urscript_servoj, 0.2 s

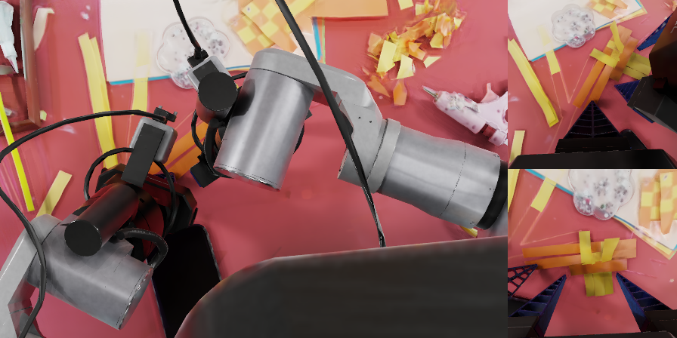R joints -50 -15 55 -82 -33 81 -54, 363 11 14, 22 12 -97, 48 -88 0, 98. L joints 1 22 -27 -116 10 63 83, 332 113 12, 51 -26 -82, -45 -89 0, 0. Camera 136 21 880, 22 -2 -98, -10 -99 0
servoj([-0.8805, -0.2686, 0.9677, -1.4363, -0.5827, 1.4123, -0.9339]) # right
rq_move(13) # right
servoj([0.0179, 0.3912, -0.4641, -2.0244, 0.1800, 1.0944, 1.4425]) # left
rq_move(255) # left

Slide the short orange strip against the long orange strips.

servoj([-0.8811, -0.2880, 0.9585, -1.4327, -0.5933, 1.4046, -0.9514]) # right
rq_move(14) # right
